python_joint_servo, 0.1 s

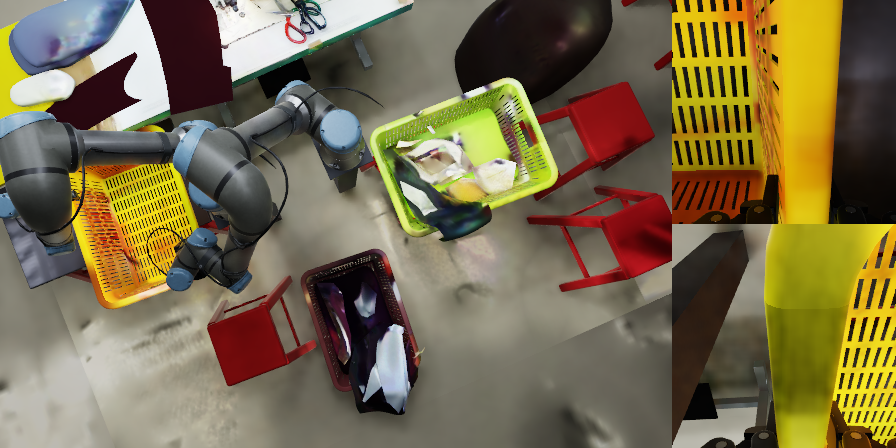R joints 28 -133 -100 -54 66 -53, -44 390 635, 48 -4 -88, 8 100 0, 30. L joints -8 -131 -106 -34 79 -94, 265 766 636, 17 -2 -98, 8 100 -1, 30. Camera -306 -86 2086, 6 0 -100, -41 -91 -3
right.servo_j([0.492, -2.324, -1.751, -0.948, 1.149, -0.933])
right.gripper.move(0.030)
left.servo_j([-0.141, -2.285, -1.849, -0.590, 1.372, -1.634])
left.gripper.move(0.030)

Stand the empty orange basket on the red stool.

right.servo_j([0.515, -2.323, -1.739, -0.970, 1.158, -0.907])
right.gripper.move(0.000)
left.servo_j([-0.113, -2.272, -1.870, -0.581, 1.371, -1.605])
left.gripper.move(0.000)
